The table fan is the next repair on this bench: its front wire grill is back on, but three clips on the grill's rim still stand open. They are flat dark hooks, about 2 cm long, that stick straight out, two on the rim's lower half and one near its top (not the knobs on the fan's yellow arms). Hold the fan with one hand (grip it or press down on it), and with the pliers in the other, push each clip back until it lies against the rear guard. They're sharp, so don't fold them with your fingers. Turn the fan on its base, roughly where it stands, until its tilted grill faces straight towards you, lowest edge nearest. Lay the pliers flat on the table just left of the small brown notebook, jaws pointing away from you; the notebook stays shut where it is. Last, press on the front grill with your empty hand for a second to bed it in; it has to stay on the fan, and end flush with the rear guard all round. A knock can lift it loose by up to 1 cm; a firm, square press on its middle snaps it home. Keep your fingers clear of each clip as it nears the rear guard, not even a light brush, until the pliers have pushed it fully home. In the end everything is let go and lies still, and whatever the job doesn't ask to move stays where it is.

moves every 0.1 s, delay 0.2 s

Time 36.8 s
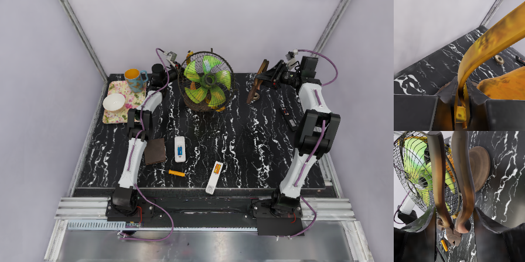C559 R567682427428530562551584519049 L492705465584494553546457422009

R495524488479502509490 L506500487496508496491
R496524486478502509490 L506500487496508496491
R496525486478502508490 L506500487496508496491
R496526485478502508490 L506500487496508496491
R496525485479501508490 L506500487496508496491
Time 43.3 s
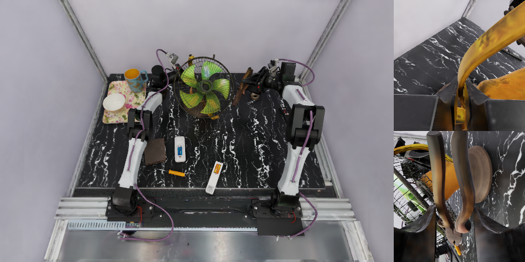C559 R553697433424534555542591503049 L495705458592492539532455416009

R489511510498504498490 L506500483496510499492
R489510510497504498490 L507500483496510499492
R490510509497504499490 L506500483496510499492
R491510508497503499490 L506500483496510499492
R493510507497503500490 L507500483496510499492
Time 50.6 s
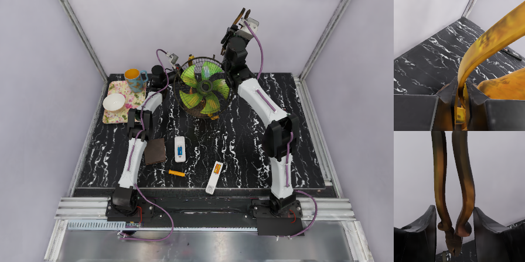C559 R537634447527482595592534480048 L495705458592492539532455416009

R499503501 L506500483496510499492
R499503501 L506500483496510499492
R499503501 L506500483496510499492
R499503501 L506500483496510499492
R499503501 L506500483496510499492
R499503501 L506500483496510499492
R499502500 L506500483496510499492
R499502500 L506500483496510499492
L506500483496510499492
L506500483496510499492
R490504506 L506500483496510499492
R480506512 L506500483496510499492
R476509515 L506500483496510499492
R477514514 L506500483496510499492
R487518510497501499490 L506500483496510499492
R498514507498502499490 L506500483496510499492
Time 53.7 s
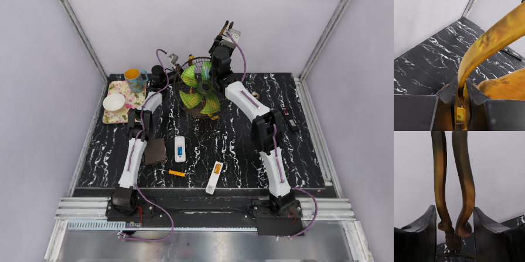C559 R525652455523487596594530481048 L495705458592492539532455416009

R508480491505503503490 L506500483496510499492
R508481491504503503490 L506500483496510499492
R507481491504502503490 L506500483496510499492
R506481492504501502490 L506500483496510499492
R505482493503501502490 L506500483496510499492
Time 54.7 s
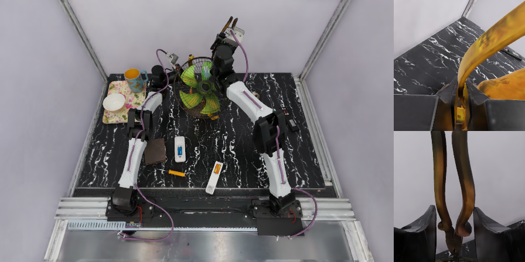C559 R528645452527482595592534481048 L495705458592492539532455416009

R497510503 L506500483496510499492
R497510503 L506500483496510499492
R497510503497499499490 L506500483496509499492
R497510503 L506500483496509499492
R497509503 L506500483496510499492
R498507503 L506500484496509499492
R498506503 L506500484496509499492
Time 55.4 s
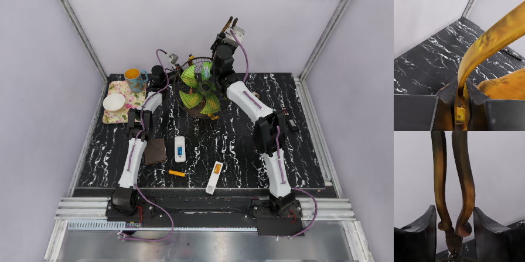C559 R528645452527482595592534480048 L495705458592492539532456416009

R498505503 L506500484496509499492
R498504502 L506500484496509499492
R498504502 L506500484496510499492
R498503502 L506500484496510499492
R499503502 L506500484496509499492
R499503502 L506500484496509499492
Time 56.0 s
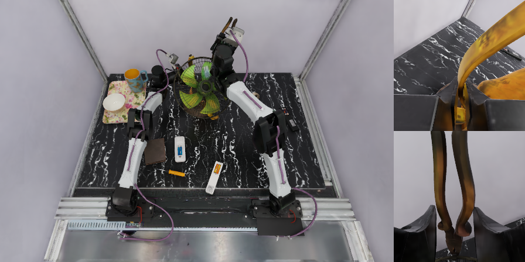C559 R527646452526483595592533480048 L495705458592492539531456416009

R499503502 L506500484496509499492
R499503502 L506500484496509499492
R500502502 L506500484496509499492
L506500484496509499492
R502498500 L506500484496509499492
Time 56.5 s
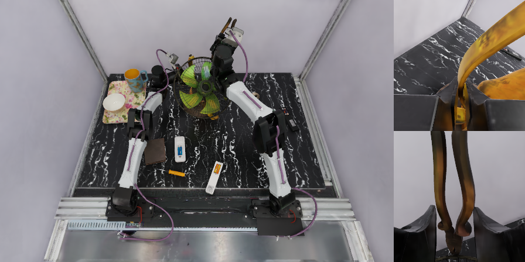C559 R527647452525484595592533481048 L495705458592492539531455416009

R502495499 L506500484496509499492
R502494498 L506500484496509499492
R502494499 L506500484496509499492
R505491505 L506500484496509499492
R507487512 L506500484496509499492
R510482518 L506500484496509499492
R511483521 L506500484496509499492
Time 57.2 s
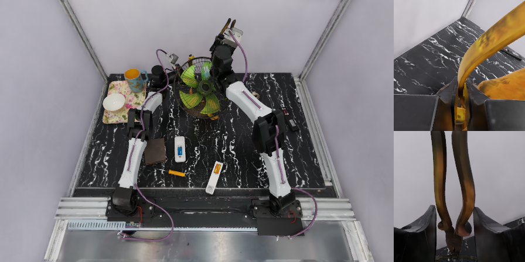C559 R526647453525484595592533481048 L495705458592492539531455416009

R518482515496500495490 L506500484496509499492
R523479508492499492490 L506500484496509499492
R524479493488498488490 L506500484496509499492
R521478480486496485490 L506500484496509499492
R518482473484495483490 L506500484496509499492
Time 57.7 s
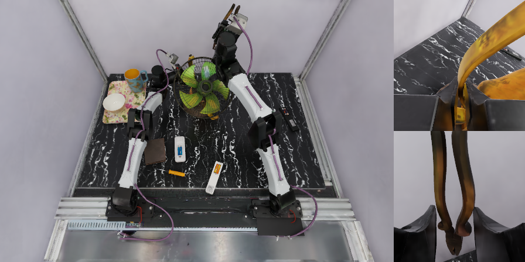C559 R530634457525481595592534482048 L495705458592492539531455416009

R515480461482493481490 L506500484496509499492
R516469451484491481490 L506500484496509499492
R517465453489493484490 L506500484496509499492
R516468449490492484490 L506500484496509499492
R513479448488491483490 L506500484496509499492
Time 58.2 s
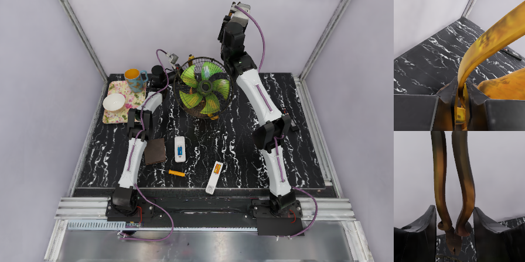C559 R533631450515496599598514486048 L495705458592492539531455416009

R509494460488493484490 L506500484496509499492
R504503459486491483490 L506500484496509499492
R501510458484489482490 L506500484496509499492
R500513465486491484490 L506500484496509499492
R496512459486489484490 L506500484496509499492
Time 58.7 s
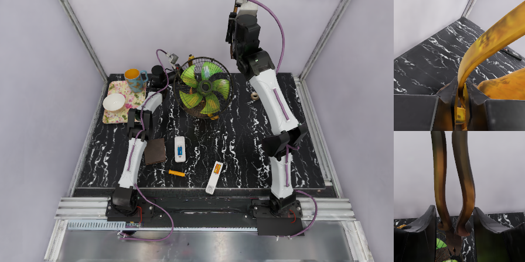C559 R536623435505505600600498495048 L495705458592492539531455416009

R494511454487488483490 L506500484496509499492
R496508460490490486490 L506500484496509499492
R495510457489489485490 L506500484496509499492
R495512457489488485490 L506500484496509499492
R498513465491490486490 L506500484496509499492
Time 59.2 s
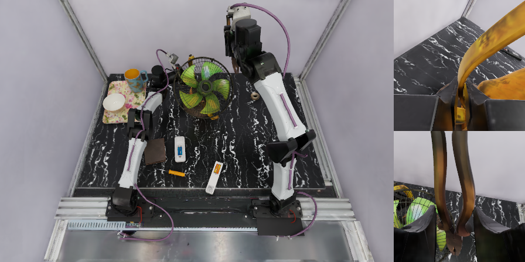C559 R532629423492522597598483512048 L495705458592492539531455416009

R496519462489489485490 L506500484496509499492
R495522460489487484490 L506500484496509499492
R497518466491490486490 L506500484496509499492
R495522463490488485490 L506500484496509499492
R495523462490487485490 L506500484496509499492
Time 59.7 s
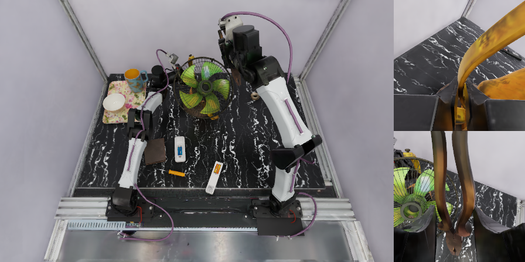C559 R528634411482536591592473529048 L495705458592492539531455416009

R498521467491489486490 L506500484496509499492
R497525465490487485490 L506500484496509499492
R496527464490486485490 L506500484496509499492
R498524468491488486490 L506500484496509499492
R497528466490487485490 L506500484496509499492
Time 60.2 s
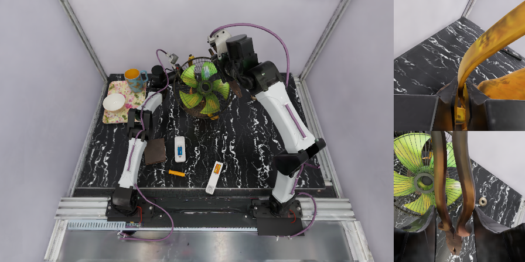C559 R524642401473549583582467546048 L495705458592492539531455416009

R497529465490486485490 L506500484496509499492
R500527470491488486490 L506500484496509499492
R500532467490486485490 L506500484496509499492
R499533466490485485490 L506500484496509499492
R501530469491487486490 L506500484496509499492
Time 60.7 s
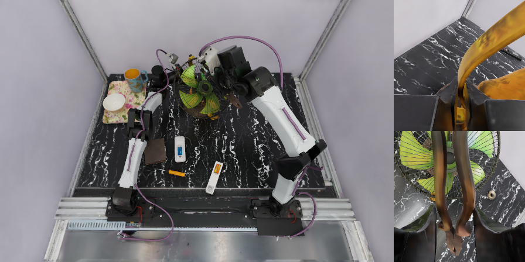C559 R519652391467562571569464563048 L495705458592492539531455416009

R500533467490485485490 L506500484496509499492
R500535467490484485490 L506500484496509499492
R503533471491486486490 L506500484496509499492
R503538469490485485490 L506500484496509499492
R503539468489484485490 L506500484496509499492
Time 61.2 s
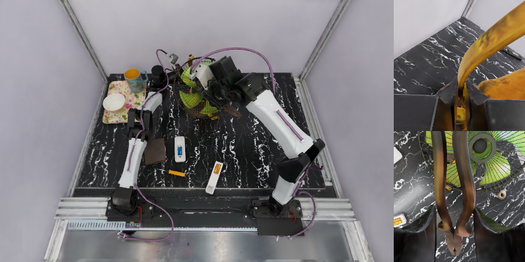C559 R515662382464573558553465577048 L495705458592492539531455416009

R504535471490486486490 L506500484496509499492
R505539470489485485490 L506500484496509499492
R505542470489484485490 L506500484496509499492
R507544472489485484490 L506500484496509499492
R507549471487485484490 L506500484496509499492
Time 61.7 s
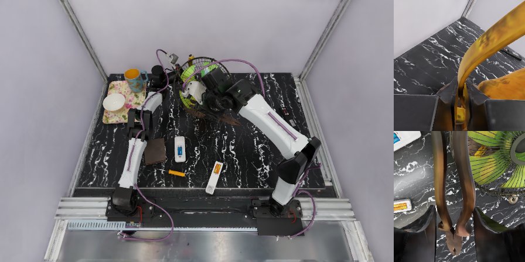C559 R512673374464582544536469588048 L495705458592492539531455416009

R507550473487485484490 L506500484496509499492
R507553474487485484490 L506500484496509499492
R509559476486485484490 L505500486497508499492
R509562477485485484490 L504500489497506499492
R509564478485485484490 L503500492498505499492
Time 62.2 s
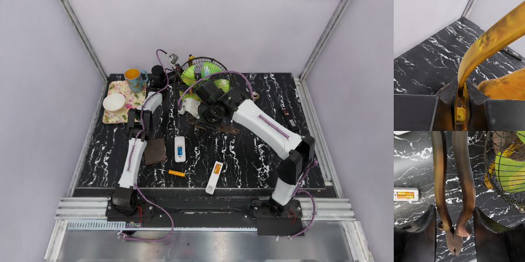C559 R510686367467590529518476595048 L495705458592492539531455416009

R509550482488488487490 L503500492498505499492
R511551483488488488490 L502500494499503500492
R513551483487489488490 L502500497499502500492
R515558482486488487490 L501500500500500500492
R517553482486490487490
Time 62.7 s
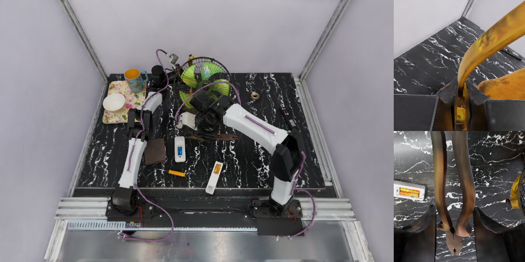C559 R509701363472595515504486599048 L495705458592492539531456416009

R518555483487492488490 L501500500499500500537
R518554484488493489490 L501500500499500500537
R518545486490494491490 L500498500501500499532
R517547487491495491490 L498477506510497498500
R517547488492496491490 L499461507515497497500
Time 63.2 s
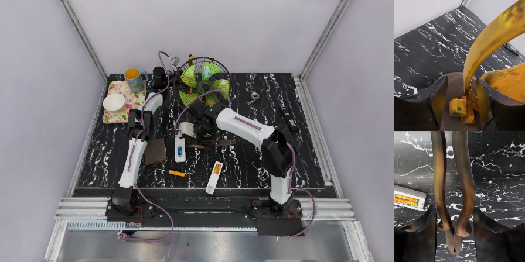C559 R509716362476597505495494600048 L495713456593499537530446421043

R516545488493497492490 L498451510518496496500
R517545487493498492490 L497451510519495496500
R519540486493498491490 L484452505518495496500
R520535485493498492490 L471455499517496496500
R520527485493498492490 L460460492515497497500
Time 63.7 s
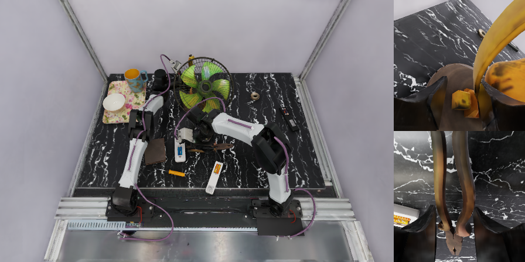C559 R508728363477597503493495600048 L496717455593501536530443423044

R522522483493498491490 L453463488514499497500
R522518482492498491490 L449467485512498498500
R523517482492498490490 L449471482509497499500
R525517481492499490490 L452471479504493501500
R525517481492499490490 L455467478501491502500
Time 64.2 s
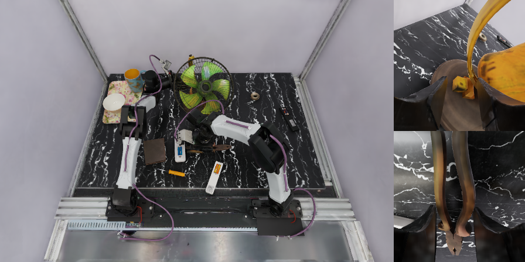C559 R507731364475597505493493600048 L483712452591498540533446423044

R523516481492499490490 L466466483503492502500
R519511486493499492524 L466467484502489504500
R513504491496499494524 L463474483499486505500
R512504492496499495523 L464486481495486505500
R509504494497500496500 L463485479495485507506
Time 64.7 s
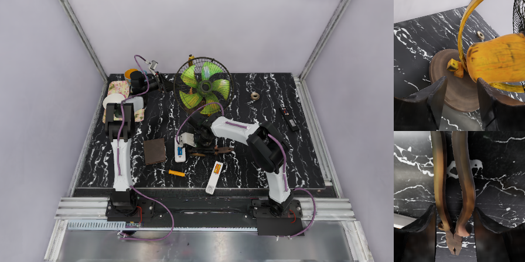C559 R510735361480598501491498600059 L470705443588503548541442429044

R505503497 L463484477496485508506
R503503499 L465488471495485509505
R501503501 L470488467496486510500
R500501502 L473489464497487511500
R500500502 L477493461496488512500
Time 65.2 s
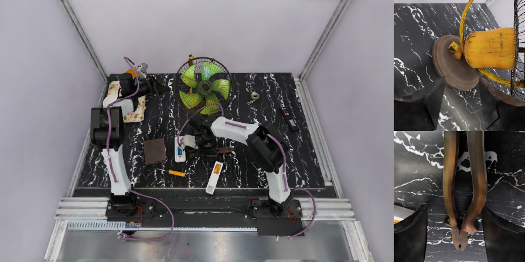C559 R512735359484599497490502599071 L459700432578515560555437445050

R500499502 L482497472498491510500
L484499472498493510500
L486503469498493511500
L487506459496493512500
L489502467499495510500
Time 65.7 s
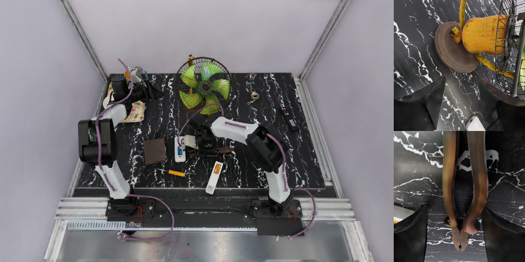C559 R513736359484599497490502600071 L455694420570526566566441453050

R499488501 L492499468501497511506
R499477501 L495503467500498512506
R499466501 L497510458498498513505
R497465503 L499508466499499511500
R502461504503500503500 L502507466500501512500
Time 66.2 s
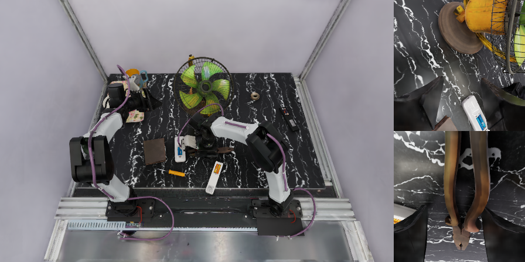C559 R513735358486599496490503599071 L452694404562538568575447461055

R510459503503500503500 L504509467499502512500
R516455504503500503500 L506514459498503514500
R512460505503500503500 L505513467498503511500
R513466504505503506500 L505512468499505512500
R515471503506507508500 L506514468499506513500
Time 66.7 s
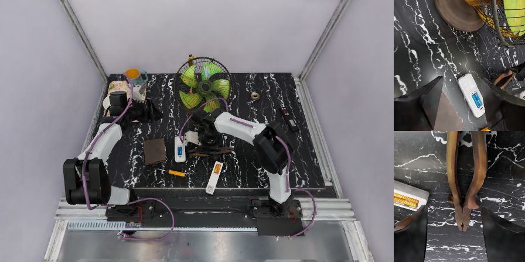C559 R517726359486599495492504600071 L455694388559548565580456460056

R520474501508510510500 L510518460498508515500
R515478502507509509500 L507515469498507512500
R513479505509512512500 L508515470498509513506
R513480506510514514500 L509517471497510515506
R514483505509514513500 L511518473497511514500
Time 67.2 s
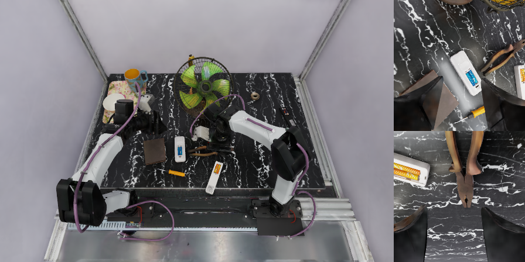C559 R527719358482598501501499600071 L459695374557557559582466454056

R518477508510516515500 L516516474496514515500
R518475511512518518500 L516516478496515516500
R524478512513521519500 L521516481495518518500
R527478514513522519500 L525514485495520519500
R524478519514521520500 L525515492495519519500
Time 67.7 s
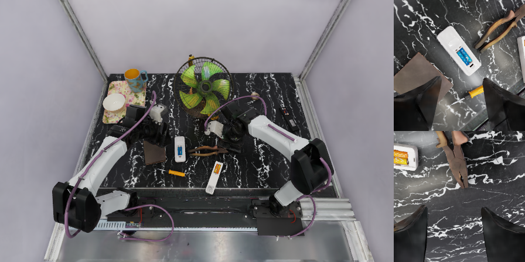C559 R538715359474596514522492597071 L466701361556570544577475442061

R523481523514521520500 L525517495494519520500
R522484523514519519496 L524517499495518519505
R517485523513517517500 L521515501496516516505
R511484523513513516500 L517513503497513513500
R501485519511507513500 L510510504499509509500
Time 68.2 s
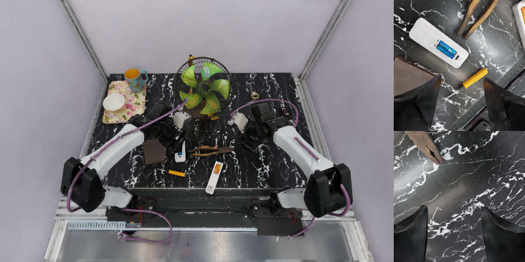C559 R554712362467588534552486584069 L477705356547585522564484425064

R500486518510505511500 L510509505499507508500
R499486516510504510500 L510508505500507507500
R501486516510505510500 L512508506500507506500
R501486514509505509500 L511508507500507505500
R499485514509504508500 L509508507500506505500
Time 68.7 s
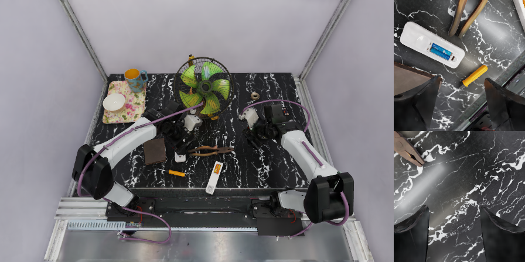C559 R560711366465583544564487576068 L481707355539591514557488419066

R499485514509503508500 L509508507500505505500
R500486514509503508500 L511508506500505505500
R500486513509503508500 L510508505500505504500
R496486512508501507500 L508507506500504503500
R493487511508500506500 L505506507501503502500
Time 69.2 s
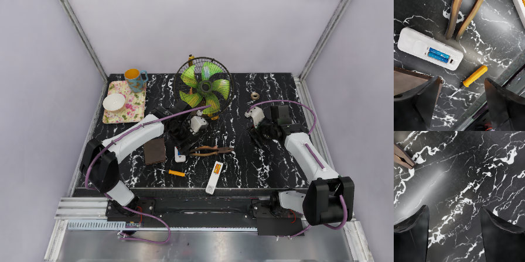C559 R563711367465580549570487570068 L484709354535593510552490415066

R492487510507499505500 L504505507
R492488509507499504500 L504505507
R492487509507498504500 L504505507
R493487509507498504500 L505505507
R493489508506498504500 L504505507
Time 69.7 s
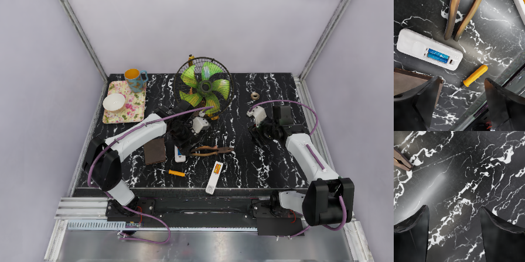C559 R564710368464578551572488569068 L485709354533594509551490414066

R495492506504499503500 L504503506
R497496504 L504500505
R499498502 L504498504
L503498503
L502499502
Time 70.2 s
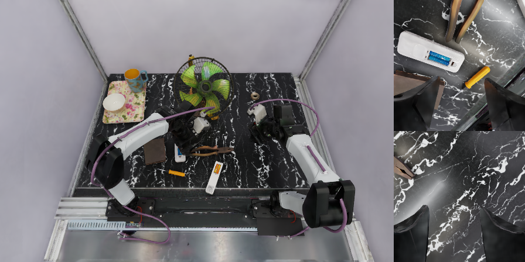C559 R562708370461574555571486569068 L485711355532594508550491414066

hold
hold
R513498506503507503500 L511505499498506505500
R526496512506514507500 L522510499497512511500
R538495517508520511494 L532516499496517516500
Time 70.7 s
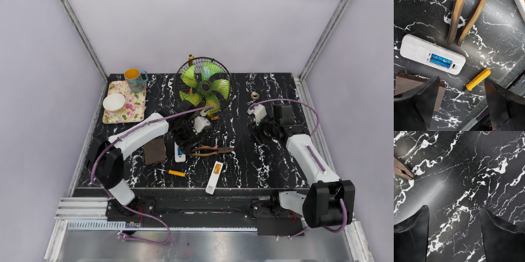C559 R562707370461574555571487569068 L486710356533594510549492413066

R541495518510521513494 L531523496495520520500
R536494519510519513493 L523524495495519521505
R529494518510517512500 L516520497496516520505
R523493516509514511500 L509516498497514518500
R512495511507508508500 L504513498498511516500
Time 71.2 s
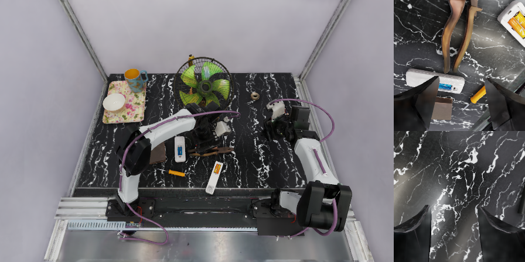C559 R577706376469564570588491547061 L503716359521598503530496405068

R505497507504504505500 L499511497498509515500
R500499503502501502500 L497509497498507513500
R499502501 L495508496497506512500
R499503500 L494507496497505510500
R499503500 L493506495497504510500
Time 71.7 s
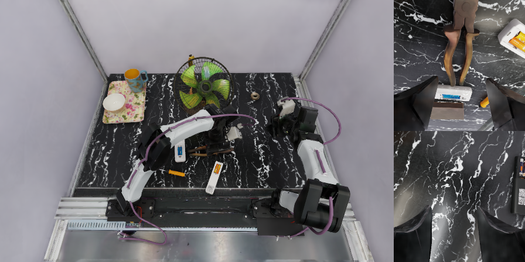C559 R581704379471557577592495538060 L511721361509600502517501401070

R499503499 L493506495497504509500
R500504499 L494506495497504509500
R500503499 L494506495497504509500
L491504494497502508500
L489503493497501507500
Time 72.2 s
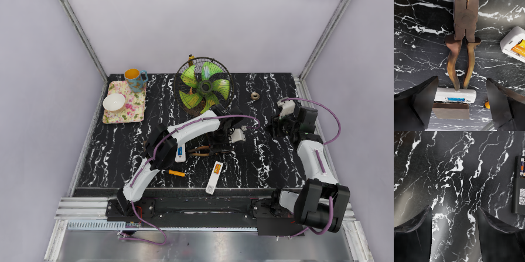C559 R581705379472557577593495538060 L514723362505600503511502401070

L487502493496500507500
L487501493497500506500
L488501494497500506500
L488502494497500506500
L489502494497500505500
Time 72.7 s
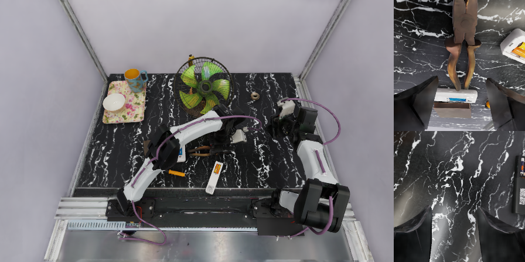C559 R581705379472557577593495538060 L514723362503600503510502401070

L491502495497500504500
L495502497
L497502498
L499502500
hold
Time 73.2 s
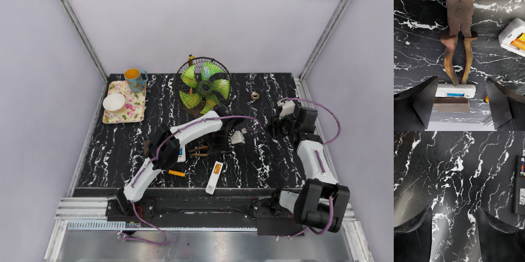C559 R581705379472557577593495538060 L512723361498600500510500400070

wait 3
L497510504501501499500
L493521507501502499500
L493529506
L496528508501502498500
L502521510503501495500
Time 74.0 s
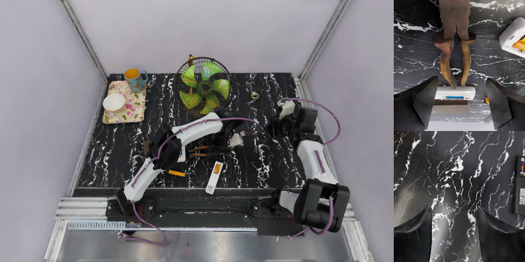C559 R581705379472557577593495538060 L510728360495600498508498400070

L505519509503500495500
L504514506502500496500
L504507505502500497500
L503504505502500497460
L501504503501499498460
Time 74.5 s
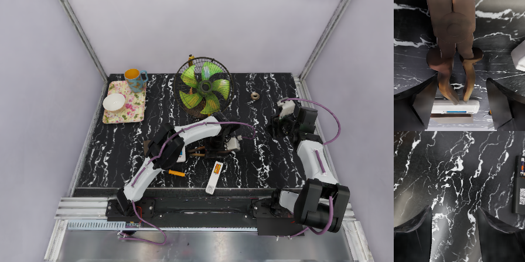C559 R581705379472557577593495538060 L508735361495600498506498400070

L500503502501499499460
L500503501500499499460
L500503501500499499460
L500503501500499499460
L498488500
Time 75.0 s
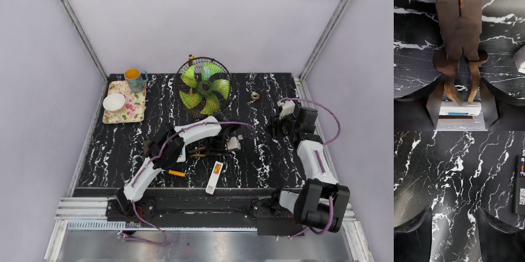C559 R581705379472557577593495538060 L509736361496600499506500400050

L497473499
L497473499
L488464497501497498490
L478454496501496498490
L466453494502493497490
L458452492502492496490
L454457491503491496490
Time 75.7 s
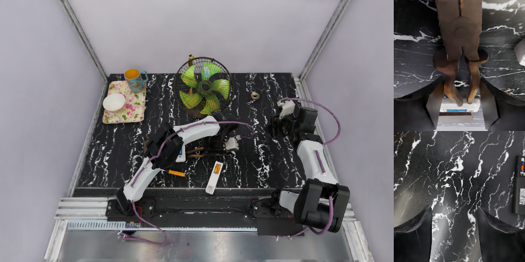C559 R581705379472557577593495538060 L507735361494600498507498400050

L457465492503490495490
L460472494504490495490
L461475494504490495490
L474477497504492495490
L474477498504490495490
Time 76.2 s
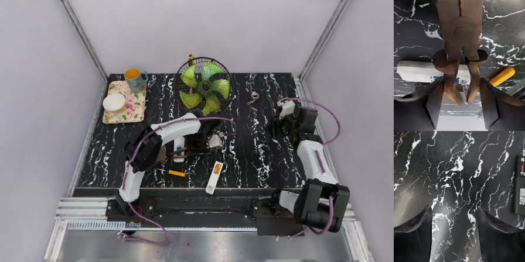C559 R581705379472557577593495538060 L486726356493600496517497402050

L472478499505489495490
L467480496504488496490
R485500501506498499500 L460480496504484496490
R470501502512497498500 L460480498504482496490
R467500503514496498500 L469483499504484497490
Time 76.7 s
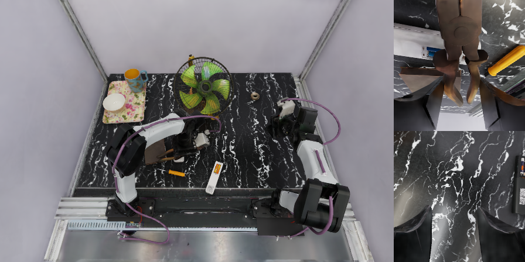C559 R581705379472557577593495538060 L472724354495600496528498404050

R463490508518497499500 L472485501504483497490
R466483515521499500500 L475487501504482497490
R465484515521500501500 L475488501503482498490
R461485514520500503500 L472487502503480498490
R462483515520502506500 L473487503504479498490
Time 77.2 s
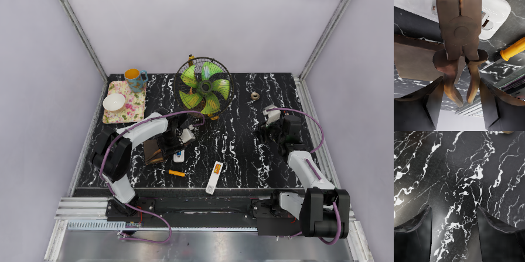C559 R567710377466550580589489545060 L458723354496600496546498411050

R463482516520502507500 L474488501504480498490
R461486516517502509500 L473489500504479498490
R461488517516503510500 L473489502504479499490
R462487517515504511500 L475489502504480499490
R461488517514505513500 L475490503504480499490
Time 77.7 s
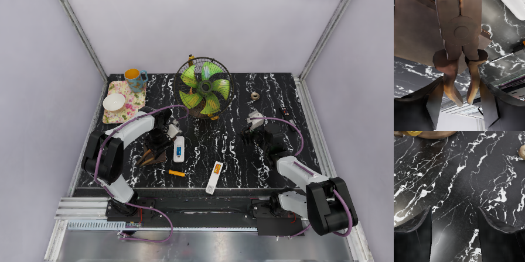C559 R550713378459536584586486548060 L447723354497600496566499425050

R461488517513505514500 L475490503504480499490
R463487517513506515500 L476490503504480499490
R461487516513506516500 L478491503504480499490
R460486517513507518500 L480492503504479500490
R460483518513507519500 L482493503504480500490
